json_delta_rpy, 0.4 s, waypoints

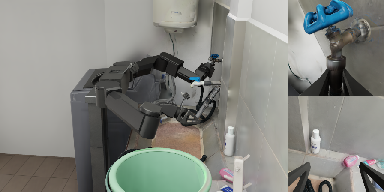R 539 -227 223, 94 -1 -34, 9 -96 26, 90. L 668 557 279, 46 89 4, 85 -42 -33, 21. Base. Camera 454 -1591 834, -11 93 -34, 99 12 0

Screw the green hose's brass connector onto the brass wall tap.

{"right": {"position": {"x": 0.1, "y": 0.0, "z": 0.0}}, "left": {"position": {"x": 3.4, "y": -1.4, "z": 13.9}, "rotation": {"roll": 1.4, "pitch": -1.9, "yaw": 0.0}, "grip": 0.36}}
